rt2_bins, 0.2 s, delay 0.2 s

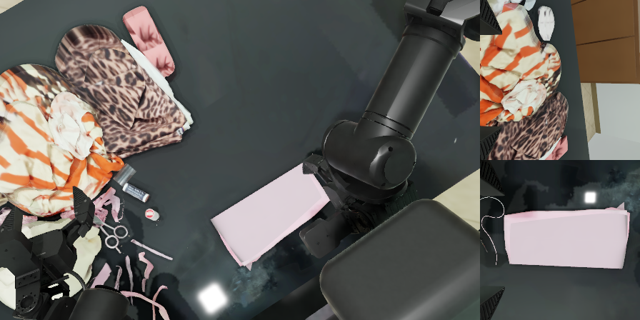R 200 -95 112, 26 6 -97, 97 1 26, 108. L 487 347 179, 80 -21 -56, -25 -97 0, 108. Camera 185 114 1066, 17 -11 -98, -56 -83 0

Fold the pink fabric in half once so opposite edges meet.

0 128 128 128 128 128 128 1 128 128 128 128 128 128 0
